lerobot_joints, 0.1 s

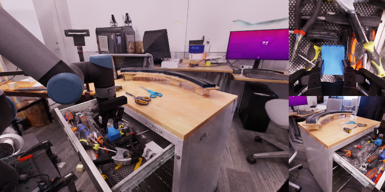R joints -199 -85 139 -143 -90 71, 389 6 -66, -1 0 -100, -100 0 1, 33. Camera 188 -482 294, 58 72 -39, 77 -64 -3
{"j1.pos": -199.1, "j2.pos": -85.3, "j3.pos": 138.7, "j4.pos": -142.9, "j5.pos": -90.1, "j6.pos": 71.1, "grip.pos": 39}

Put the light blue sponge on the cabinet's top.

{"j1.pos": -199.1, "j2.pos": -91.9, "j3.pos": 135.7, "j4.pos": -133.6, "j5.pos": -90.1, "j6.pos": 71.1, "grip.pos": 0}
